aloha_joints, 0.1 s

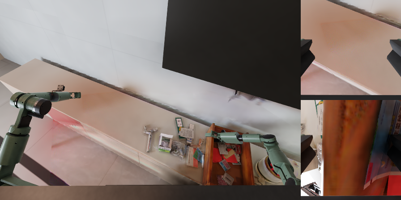R joints 105 -79 -48 -37 57 73 -39, 554 -420 86, 35 62 -70, -12 -71 -70, 74. L joints 71 93 -90 -109 5 80 -17, 670 438 391, 72 -2 -69, 0 -100 2, 75. Torso joints 506. Base. Camera 103 0 1000, 66 -1 -75, -1 -100 1
[1.238, 1.630, -1.572, -1.898, 0.085, 1.399, -0.304, 1.00, 1.825, -1.385, -0.830, -0.646, 0.989, 1.271, -0.677, 0.98, 0.506, 0.000, 0.000, 0.000]

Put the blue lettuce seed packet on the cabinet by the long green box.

[1.238, 1.630, -1.572, -1.898, 0.085, 1.399, -0.304, 1.00, 1.825, -1.385, -0.830, -0.644, 0.991, 1.270, -0.676, 0.99, 0.506, 0.000, 0.000, 0.000]
